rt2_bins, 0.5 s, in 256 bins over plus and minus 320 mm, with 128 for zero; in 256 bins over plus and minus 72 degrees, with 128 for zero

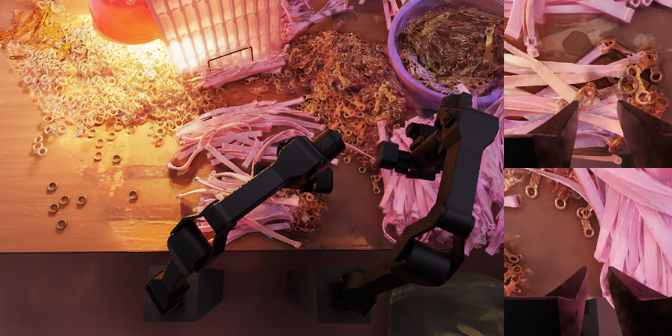R 289 -363 163, -4 1 -100, -25 -97 0, 18. L 273 -79 127, 13 1 -99, -7 -100 -2, 33. Camera 45 11 879, 34 1 -94, 1 -100 0

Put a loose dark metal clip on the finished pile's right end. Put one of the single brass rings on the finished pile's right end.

0 128 128 128 128 128 128 196 127 185 137 128 125 128 153
